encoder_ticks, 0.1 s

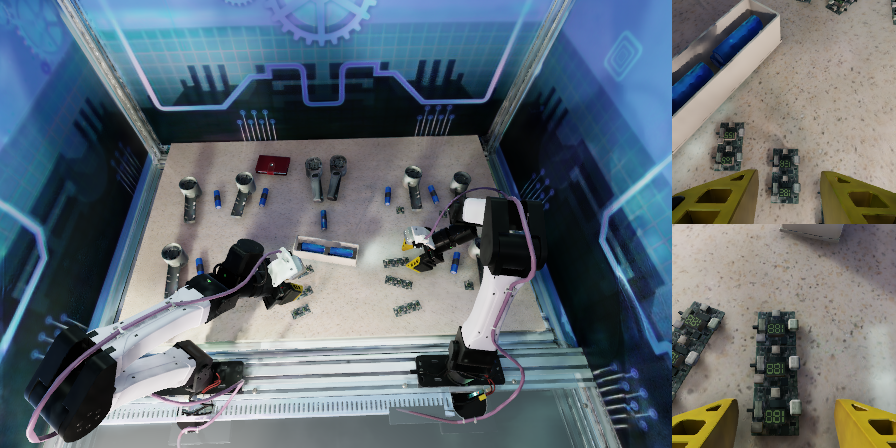R joints -8 116 63 -52 -47 -110, 300 -226 16, -7 74 -66, 100 9 0, 51. L joints -36 64 27 -8 22 20, 201 81 91, 30 -68 -67, -91 -41 0, 35. Camera -147 -8 901, 54 -2 -84, -3 -100 0
1954,3364,2770,1456,1517,801,51,1634,2770,2351,1954,2294,2274,35

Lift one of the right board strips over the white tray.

1957,3364,2750,1477,1517,805,52,1634,2770,2351,1954,2294,2274,34
